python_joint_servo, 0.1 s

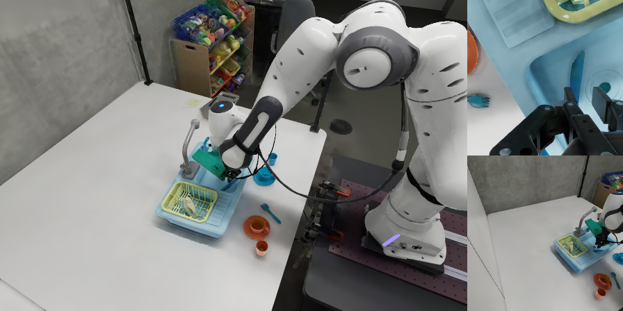R joints 2 36 -2 -120 2 154 111, 565 -11 112, -3 -2 -100, 93 -36 -2, 27. Camera 295 543 907, 27 -62 -74, -92 -40 0
arm.servo_j([0.032, 0.622, -0.039, -2.094, 0.027, 2.684, 1.932])
arm.gripper.move(0.027)

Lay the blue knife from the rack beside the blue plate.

arm.servo_j([0.025, 0.639, -0.031, -2.077, 0.042, 2.708, 1.937])
arm.gripper.move(0.026)
